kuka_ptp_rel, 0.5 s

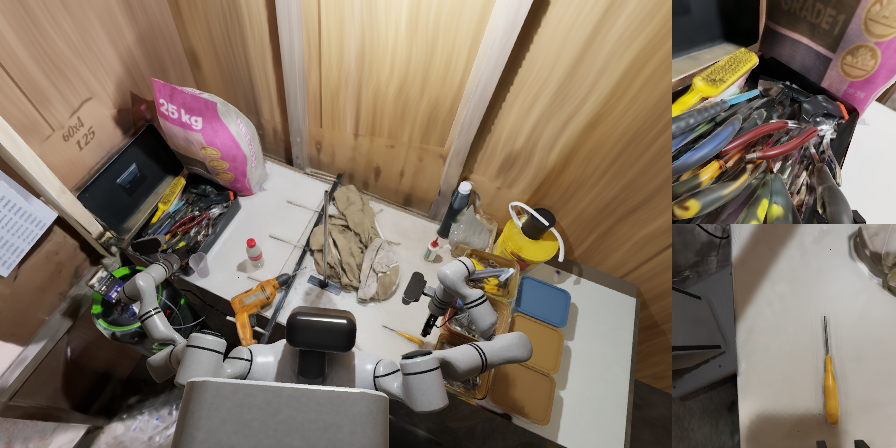R joints 24 72 -94 -106 -101 -115 148, 209 -317 134, -16 5 -99, 91 -37 -17, 27. L joints -8 -102 43 80 124 73 -155, 429 466 132, 77 -10 -63, 12 -95 30, 24. Camera -180 -49 1373, 51 3 -86, 8 -100 2

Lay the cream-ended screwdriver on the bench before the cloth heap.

R: GRIP(27.5)
L: PTP_REL {A1 1.23, A2 -0.43, A3 -0.11, A4 2.27, A5 -0.05, A6 0.85, A7 -0.49}
L: GRIP(0.0)
